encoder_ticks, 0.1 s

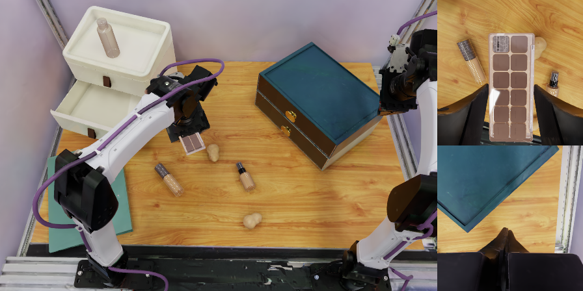R joints -11 97 108 -73 -4 -6, 363 -370 267, 48 -3 -88, -6 -100 0, 0. L joints -33 101 96 -67 -20 -55, 334 122 194, 44 12 -89, 39 -92 7, 53. Camera -155 30 960, 51 1 -86, 2 -100 0
1922,3154,3279,1220,2004,1975,0,1668,3199,3146,1291,1818,1426,53

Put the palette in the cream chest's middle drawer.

1922,3154,3279,1220,2004,1975,0,1709,3182,3174,1205,1715,1285,46
